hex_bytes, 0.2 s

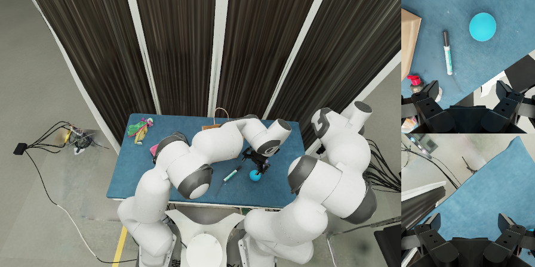R 638 983 542, 0 100 0, -69 0 -72, 85. L 268 1052 459, -26 95 -17, 64 4 -77, 84. Camera 1229, 1 85 53, 100 -1 0

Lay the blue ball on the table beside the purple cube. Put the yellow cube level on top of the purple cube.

8008028058008008000048097FB7FC80B80880B022
